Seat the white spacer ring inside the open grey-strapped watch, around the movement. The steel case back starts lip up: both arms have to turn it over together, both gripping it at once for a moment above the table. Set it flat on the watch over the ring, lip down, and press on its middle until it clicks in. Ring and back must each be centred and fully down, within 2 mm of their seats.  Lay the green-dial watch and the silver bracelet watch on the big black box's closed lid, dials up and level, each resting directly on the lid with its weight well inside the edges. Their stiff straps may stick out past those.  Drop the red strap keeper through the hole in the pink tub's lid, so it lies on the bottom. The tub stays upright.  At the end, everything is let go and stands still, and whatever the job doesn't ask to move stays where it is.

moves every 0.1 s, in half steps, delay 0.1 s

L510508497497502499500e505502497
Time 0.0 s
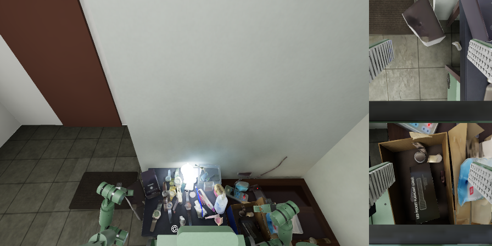C545 R627786343501596529600499499087e634772295 L408782364500595531600499501087e403767307

L542532489489510501500e523510492
L582562476481520503500e543518483
L616582462476528502500e561524474
L644590442472536504500e577526465
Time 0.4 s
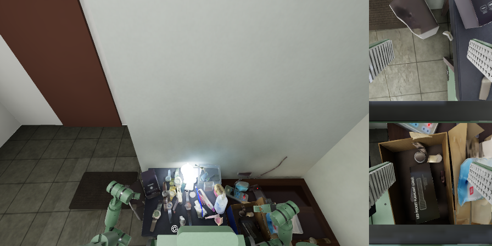C545 R627786343501596529600499499086e634772295 L421792360502598521600500491087e410769304

L664588424473542505500e587524459
L673578413478544505500e593518454
L670560407484544504500e594512451
L661542408490544503500e591504453
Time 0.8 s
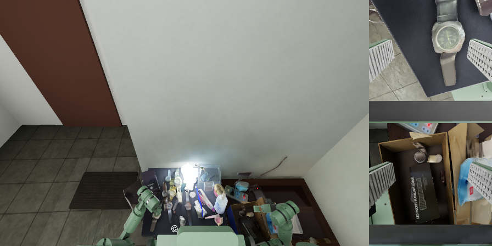C545 R627786343501596529600499499086e634772295 L457809344501600503592500460087e428773296

L645524414494540501500e581496456
L622508427498532501500e571492464
L592498448500524500500e552490474
L554498470502514499500e531494485
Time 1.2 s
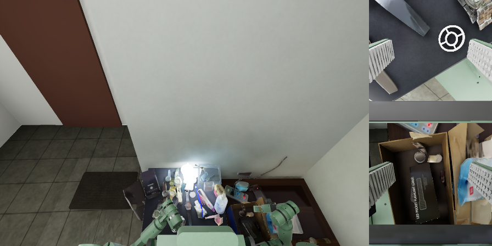C545 R627786343501596529600499499086e634772295 L486814327500600499577500437087e444773287

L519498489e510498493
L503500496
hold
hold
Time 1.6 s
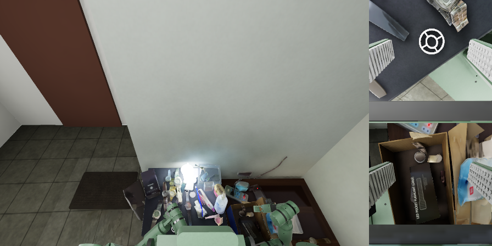C545 R627786343501596529600499499086e634772295 L490813325500600500575500434087e447772285

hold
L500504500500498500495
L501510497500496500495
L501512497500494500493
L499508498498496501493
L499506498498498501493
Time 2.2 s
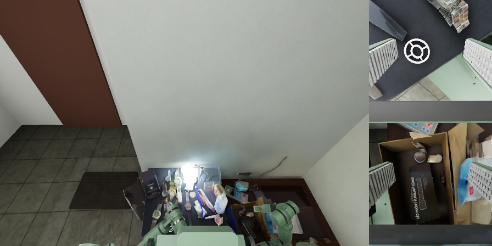C545 R627786343501596529600499499086e634772295 L490815324500600500577500436079e447773284

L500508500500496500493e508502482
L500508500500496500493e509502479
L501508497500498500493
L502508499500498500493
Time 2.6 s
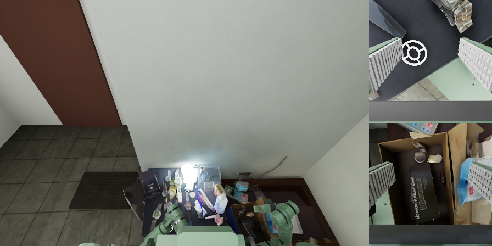C545 R627786343501596529600499499086e634772295 L490817324500600500578500438067e448773282

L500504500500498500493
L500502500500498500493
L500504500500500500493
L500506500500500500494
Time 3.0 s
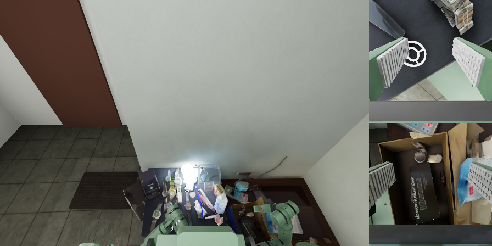C545 R627786343501596529600499499086e634772295 L490818324500600500579500439055e448773281

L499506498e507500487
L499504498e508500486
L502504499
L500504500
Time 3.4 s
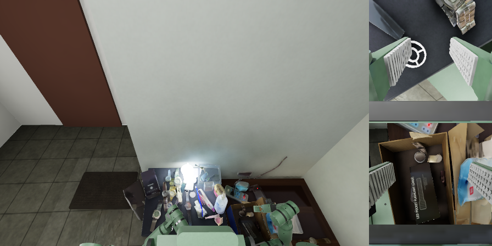C545 R627786343501596529600499499086e634772295 L490819324500600500579500439049e449773280

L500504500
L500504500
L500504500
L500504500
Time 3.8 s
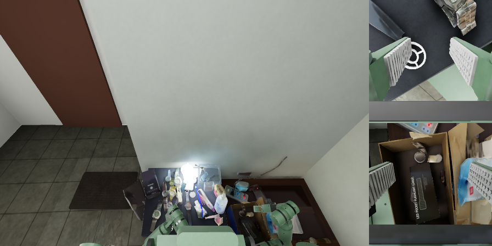C545 R627786343501596529600499499086e634772295 L490820324500600500579500439049e449773279

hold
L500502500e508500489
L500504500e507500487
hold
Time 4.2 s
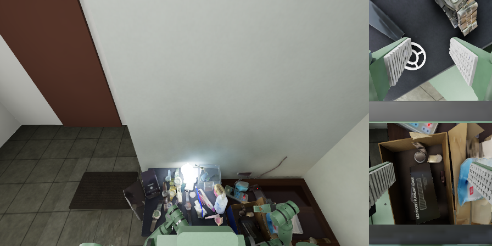C545 R627786343501596529600499499086e634772295 L490820324500600500579500439050e449773278

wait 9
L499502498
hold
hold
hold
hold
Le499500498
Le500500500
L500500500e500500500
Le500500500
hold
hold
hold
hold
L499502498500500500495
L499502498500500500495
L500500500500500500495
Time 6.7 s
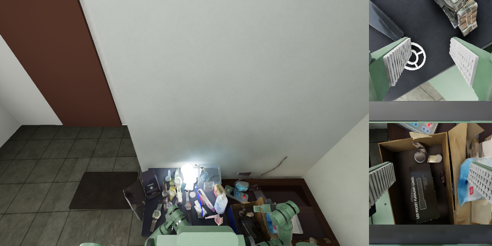C545 R627786343501596529600499499086e634772295 L490820324500600500579500439048e449773278

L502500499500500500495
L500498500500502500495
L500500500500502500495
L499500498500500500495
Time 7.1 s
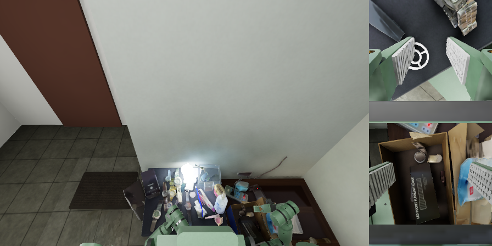C545 R627786343501596529600499499086e634772295 L490820324500600500579500439041e449773278

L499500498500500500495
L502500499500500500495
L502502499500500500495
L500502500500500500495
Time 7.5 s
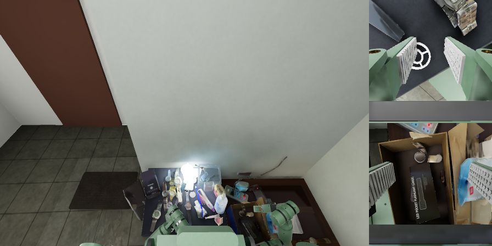C545 R627786343501596529600499499086e634772295 L490819324500600501579500439035e449773278

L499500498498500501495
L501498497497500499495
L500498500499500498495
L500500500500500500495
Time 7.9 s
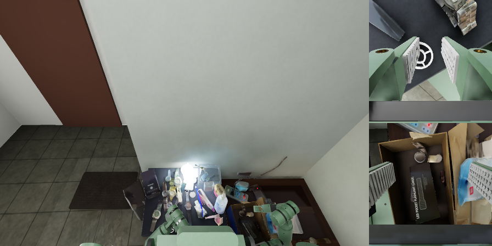C545 R627786343501596529600499499086e634772295 L490819324500600500579500439027e450773278

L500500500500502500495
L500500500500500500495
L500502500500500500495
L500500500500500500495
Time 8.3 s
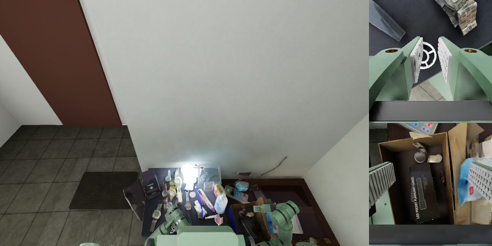C545 R627786343501596529600499499086e634772295 L490819324500600500579500439020e450773278

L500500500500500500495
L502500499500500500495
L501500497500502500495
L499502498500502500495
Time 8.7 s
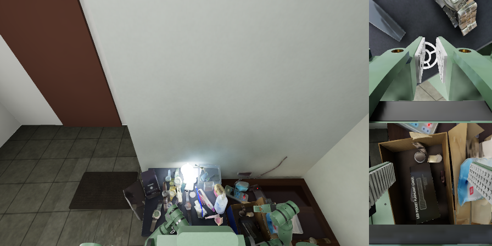C545 R627786343501596529600499499086e634772295 L490819324500600500579500439013e450773278

L500502500500500500495
L500500500500500500495
L500500500500500500495
hold
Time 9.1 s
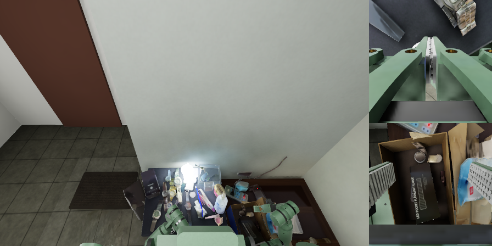C545 R627786343501596529600499499086e634772295 L490819324500600500579500439000e450773278

hold
hold
L500500500500500500509
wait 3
L500500500500500500490
L500498500
hold
L500496500
L500492500
L500490500
L497492499500500500540
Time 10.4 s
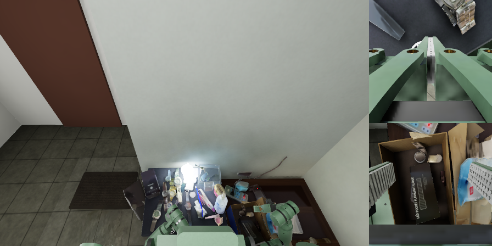C545 R627786343501596529600499499086e634772295 L490818324500600500579500439000e450773278

L495496498500500500540
L495496498500500500540
L495496498500500500526
L495496498500500500512
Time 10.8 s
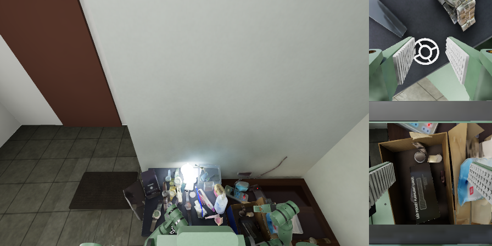C545 R627786343501596529600499499086e634772295 L489817324500600500579500439043e450773278

L495496498500500500505
L495498498
L496498497
L497498499
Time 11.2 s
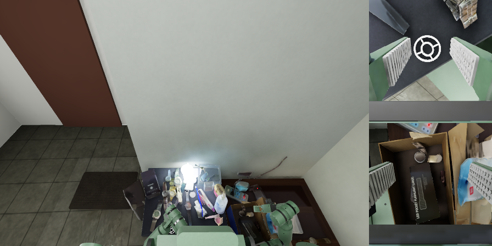C545 R627786343501596529600499499086e634772295 L488817323500600500579500439051e450773278

L496498500
L495496498
L496496497
L497498499
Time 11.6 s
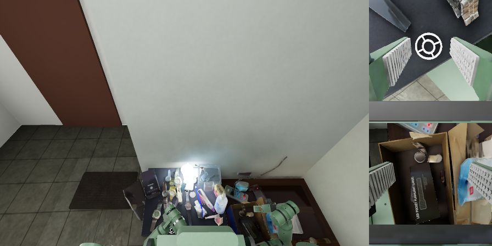C545 R627786343501596529600499499086e634772295 L487816323500600500579500439051e449773278

L497498499
L496498497
L495498498
L496496500
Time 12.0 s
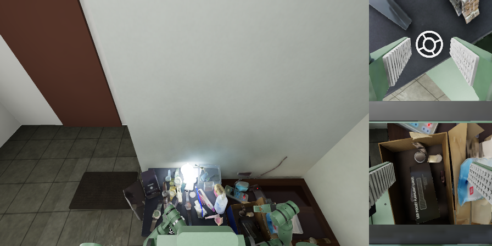C545 R627786343501596529600499499086e634772295 L487816323500600500579500439051e449773278

Le508498493
Le507498492
hold
hold
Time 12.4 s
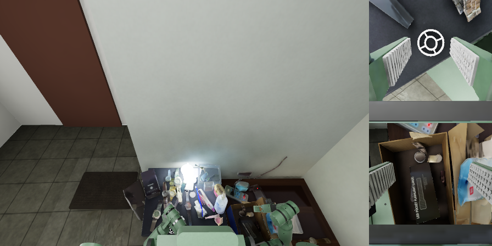C545 R627786343501596529600499499086e634772295 L486815323500600500579500439051e450773277

hold
L500504500
L499508498
L498508496
L499508498
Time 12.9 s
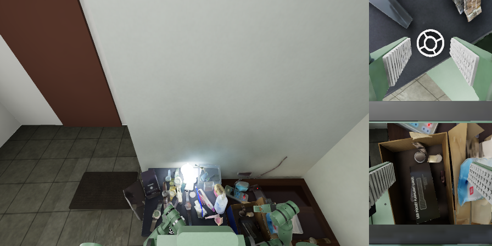C545 R627786343501596529600499499086e634772295 L486816323500600500579500439051e449774276

L500508500
L497504499
L499504498
L500504500
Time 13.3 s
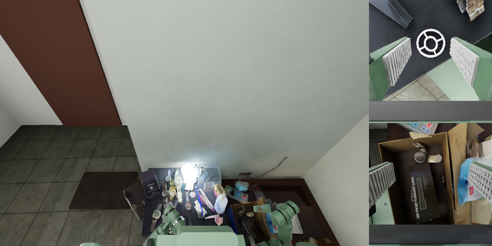C545 R627786343501596529600499499086e634772295 L486818322500600500579500439051e449774276

L500504500
L500506500
L500506500
L500504500
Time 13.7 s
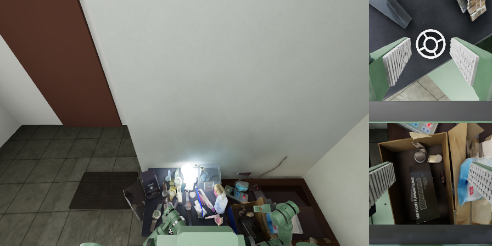C545 R627786343501596529600499499086e634772295 L486819323500600500579500439051e448774275

L499504498
L499504498e506500490
L500504500e508498489
L500504500
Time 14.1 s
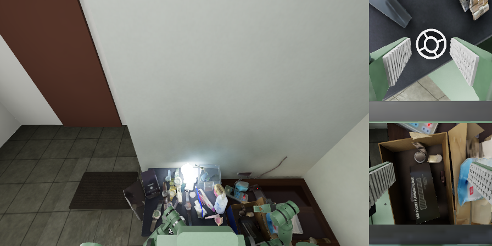C545 R627786343501596529600499499086e634772295 L486820322500600500579500439051e448774274

L500504500
hold
L499504498
hold
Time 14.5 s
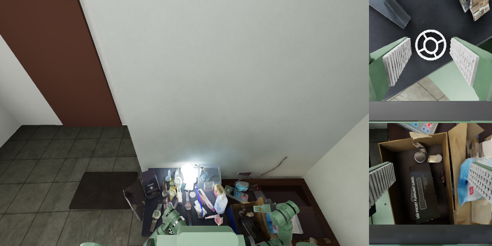C545 R627786343501596529600499499086e634772295 L486820322500600500579500439051e449774274

L500502500500500500495
L500500500500500500495
hold
hold
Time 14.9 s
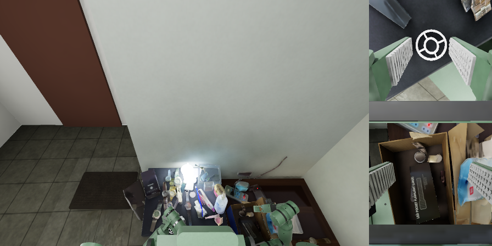C545 R627786343501596529600499499086e634772295 L486820323500600500579500439047e448774274

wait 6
L500502500
hold
hold
hold
hold
hold
Le500500500
L502500499e500500500
Le502500499
Le502500499
hold
hold
hold
hold
L502500499500500500495
L502500499500500500495
L500502500500500500495
L499500498500500500495
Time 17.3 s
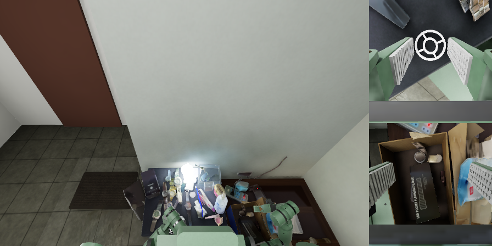C545 R627786343501596529600499499086e634772295 L486820322500600500579500439043e449774274

L499496498500500500495
L500496500500500500495
L500498500500500500495
L500500500500500500495
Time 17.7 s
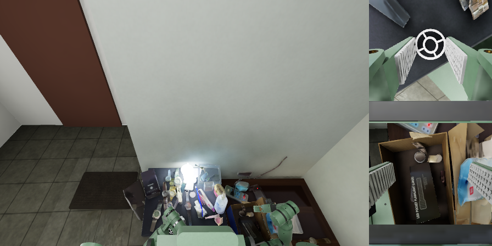C545 R627786343501596529600499499086e634772295 L486820322500600500579500439038e449774274

L500500500500500500509
hold
hold
hold
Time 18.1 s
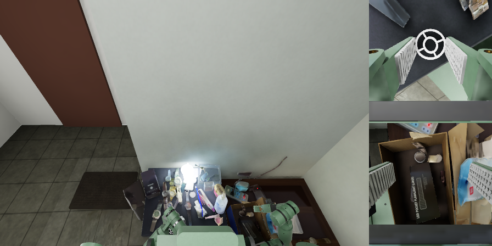C545 R627786343501596529600499499086e634772295 L486820322500600500579500439038e449774274

hold
L500500500500500500514
L500500500500500500509
L500500500500500500506
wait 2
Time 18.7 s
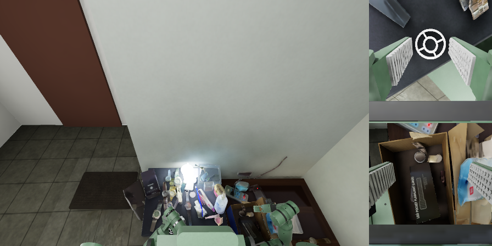C545 R627786343501596529600499499086e634772295 L486820322500600500579500439047e449774274

hold
hold
L500502500
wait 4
L500500500500500500495
L500500500500500500495
L500500500500500500495
L500500500500500500495
L500500500500500500495
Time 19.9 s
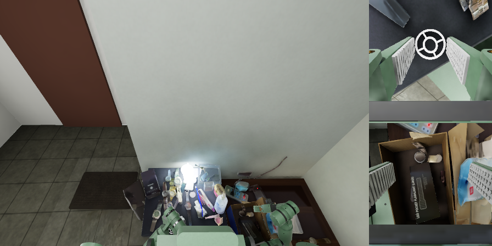C545 R627786343501596529600499499086e634772295 L486820322500600500579500439040e449774274

L500500500500500500495
L500500500500500500495
L500500500500500500495
L500500500500500500495
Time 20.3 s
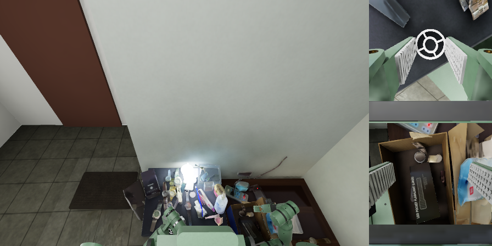C545 R627786343501596529600499499086e634772295 L486820322500600500579500439038e449774274

L500500500500500500509
hold
hold
hold
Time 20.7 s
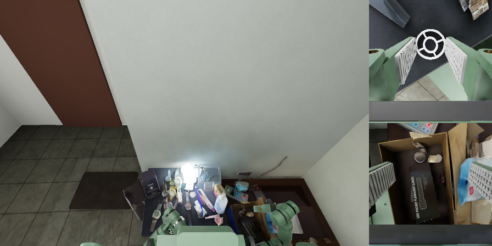C545 R627786343501596529600499499086e634772295 L486820322500600500579500439038e449774274

L500500500500500500514
L500500500500500500509
L500500500500500500506
hold
hold
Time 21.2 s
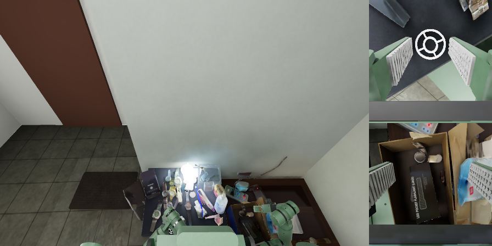C545 R627786343501596529600499499086e634772295 L486820322500600500579500439047e449774274

hold
L500502500
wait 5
L500502500500500500495
L500502500500500500495
L500500500500500500495
L500500500500500500495
L500500500500500500495
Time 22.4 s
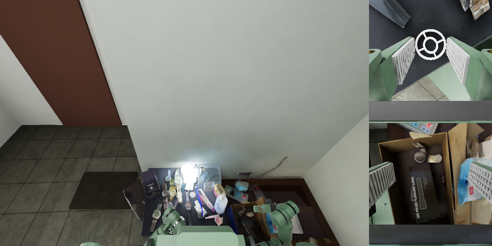C545 R627786343501596529600499499086e634772295 L486820322500600500579500439040e449774273

L500500500500500500495
L500500500500500500495
L500500500500500500495
L500500500500500500495
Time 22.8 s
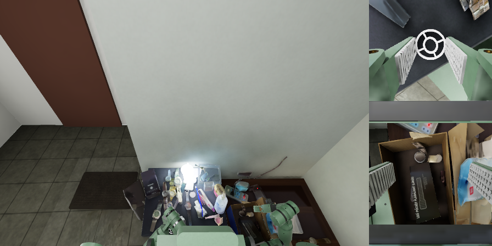C545 R627786343501596529600499499086e634772295 L486820322500600500579500439038e449774273

L500500500500500500509
hold
hold
hold
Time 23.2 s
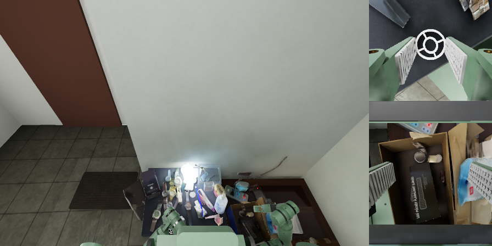C545 R627786343501596529600499499086e634772295 L486820322500600500579500439038e449774273

L500500500500500500514
L500500500500500500509
L500500500500500500506
hold
hold
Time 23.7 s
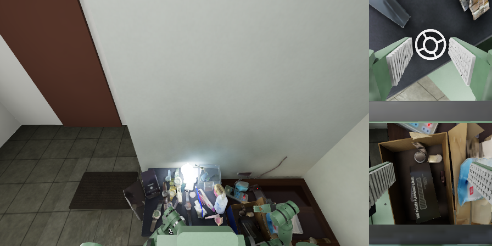C545 R627786343501596529600499499086e634772295 L486820322500600500579500439047e449774273

hold
L500502500
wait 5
L500502500500500500495
L500502500500500500495
L500500500500500500495
L500498500500500500495
L500494500500500500495
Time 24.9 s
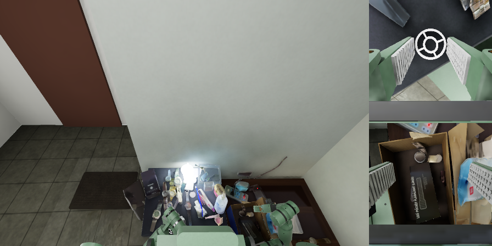C545 R627786343501596529600499499086e634772295 L486820322500600500579500439041e449774273

L500496500500500500495
L500498500500500500495
L500500500500500500495
L500500500500500500495
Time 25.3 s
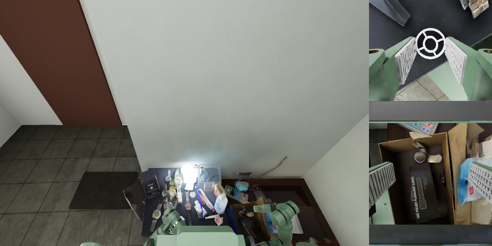C545 R627786343501596529600499499086e634772295 L486820322500600500579500439038e449774274

L500500500500500500509
hold
hold
hold
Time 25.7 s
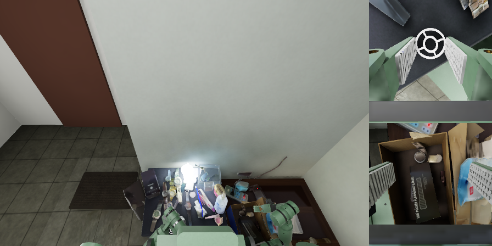C545 R627786343501596529600499499086e634772295 L486820322500600500579500439038e449774274

hold
L500500500500500500514
L500500500500500500510
L500500500500500500506
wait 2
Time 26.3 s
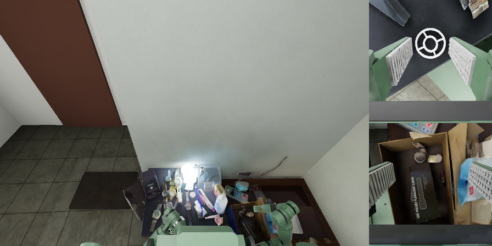C545 R627786343501596529600499499086e634772295 L486820322500600500579500439047e449774274

hold
hold
L500502500
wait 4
L500500500500500500495
L500500500500500500495
L500500500500500500495
L500500500500500500495
L500500500500500500495
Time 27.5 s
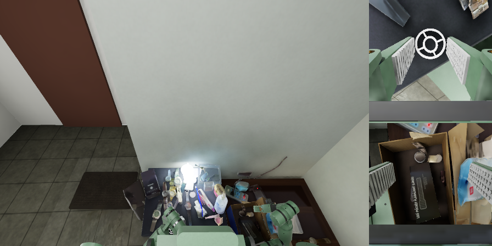C545 R627786343501596529600499499086e634772295 L486820322500600500579500439040e449774274

L500500500500500500495
L500500500500500500495
L500500500500500500495
L500500500500500500495
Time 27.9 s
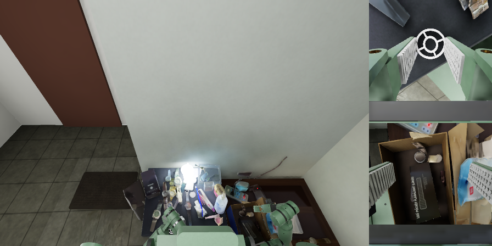C545 R627786343501596529600499499086e634772295 L486820322500600500579500439035e449774274

L500500500500500500495
L500500500500500500495
L500500500500500500495
L500500500500500500509
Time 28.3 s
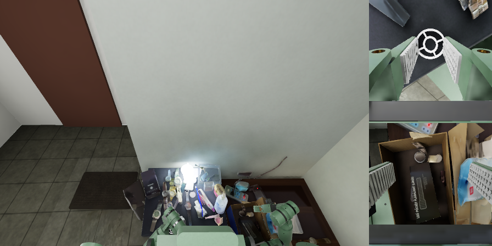C545 R627786343501596529600499499086e634772295 L486820322500600500579500439032e449774274

hold
hold
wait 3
L500500500500500500515
L500502500500500500515
